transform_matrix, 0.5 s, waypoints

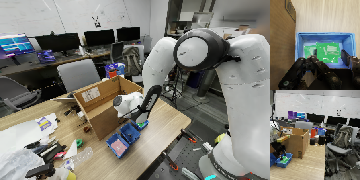R 505 82 61, 2 -45 -89, -100 -5 0, 55. Camera 99 395 738, 65 -47 -59, -62 -79 -5
matrix: 0.050 -0.998 0.023 0.505 -0.890 -0.055 -0.453 0.082 0.454 0.002 -0.891 0.061; gripper: 0.055

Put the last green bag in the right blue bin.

matrix: 0.050 -0.998 0.023 0.503 -0.889 -0.055 -0.454 0.080 0.455 0.003 -0.891 0.064; gripper: 0.015
